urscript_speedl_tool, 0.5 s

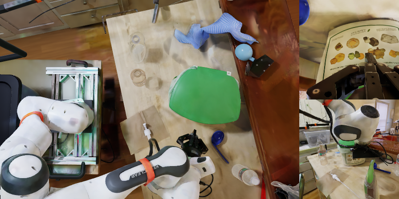R 186 988 -59, 25 74 62, -92 -1 39, 0. Camera 1139, 0 100 8, 100 0 0

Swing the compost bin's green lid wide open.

speedl(in_tool([0.000, -0.001, 0.000, 0.00, 0.00, 0.00]), a=5)
rq_move(254)
